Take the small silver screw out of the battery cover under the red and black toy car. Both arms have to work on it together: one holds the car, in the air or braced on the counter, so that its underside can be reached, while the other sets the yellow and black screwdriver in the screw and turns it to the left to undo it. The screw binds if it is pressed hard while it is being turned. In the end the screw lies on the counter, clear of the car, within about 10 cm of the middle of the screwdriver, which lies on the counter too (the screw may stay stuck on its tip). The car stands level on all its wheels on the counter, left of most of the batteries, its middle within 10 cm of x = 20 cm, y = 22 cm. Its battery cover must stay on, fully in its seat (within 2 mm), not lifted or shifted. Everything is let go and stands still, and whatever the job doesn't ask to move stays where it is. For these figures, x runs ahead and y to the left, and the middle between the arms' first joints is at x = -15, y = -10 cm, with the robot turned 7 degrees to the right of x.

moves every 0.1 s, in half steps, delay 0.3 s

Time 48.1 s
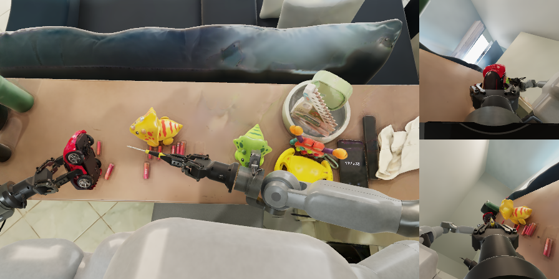C574 R466687291404506527519585549015e622648248 L411698292586499550539437432088e353614222

R453522455482494499490e467534524 L498506500
R479508477492496501490e485514511 L498506500
R494504494 L498506500
R500504498 L498506500
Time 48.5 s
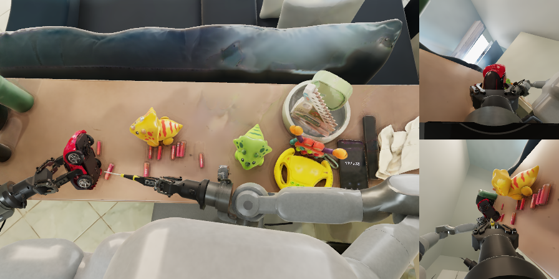C574 R448697278403514520518595525015e612660259 L411698292586499550539437432088e353614222

L498506500
L498506500
L498506500
L498506500
L498506500
L498506500
R500500500538496492490 L498506500
R500500500577492483490 L498506500
R498496498591488482490 L498506500
R496496496591488482490 L498506500
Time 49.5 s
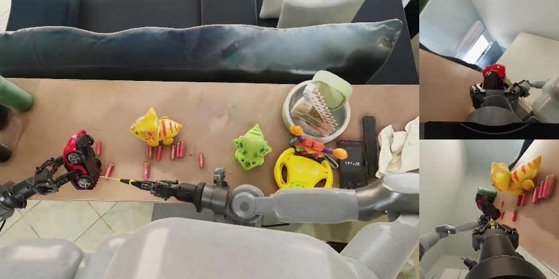C574 R448698277403514519519594529015e610661261 L411698292586499550539437432088e353614222

R494498500553492489490 L498506500
R490498499514496497490 L498506500
R490498501500498498490 L498506500
R490502503 L498506500
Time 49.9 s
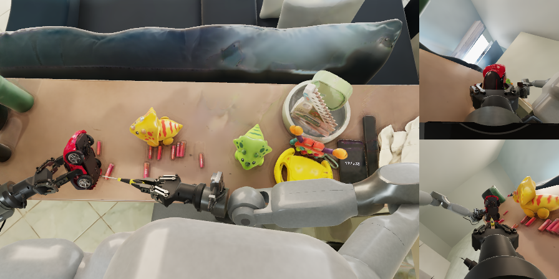C574 R448699277403515521525559577015e608658265 L411698292586499550539437432088e353614222

R488498505500498498490 L498506500
R488498505 L498506500
R492496506 L498506500
R496498504 L498506500
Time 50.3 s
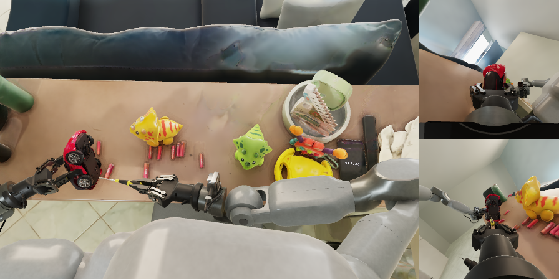C574 R446699277403516519525557578015e607658267 L411698292586499550539437432088e353614222

R498498504 L498506500
R498496504 L498506500
R498496504 L498506500
L498506500
